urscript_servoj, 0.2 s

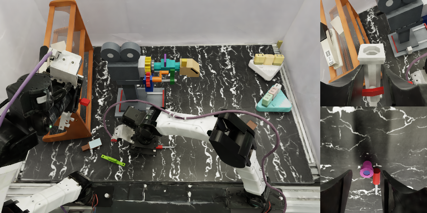R joints 64 118 90 -48 -7 -24, 176 74 38, 0 27 -96, 100 -1 0, 44. L joints -33 51 91 -62 -25 9, 209 258 403, 93 -10 -34, -21 -93 -31, 26. Camera -172 -4 921, 52 4 -85, 2 -100 -4
servoj([1.1245, 2.0642, 1.5786, -0.8309, -0.1178, -0.4242]) # right
rq_move(126) # right
servoj([-0.5694, 0.8899, 1.5922, -1.0871, -0.4409, 0.1599]) # left
rq_move(180) # left

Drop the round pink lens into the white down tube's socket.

servoj([1.1266, 2.0668, 1.5664, -0.8244, -0.1201, -0.4230]) # right
rq_move(255) # left
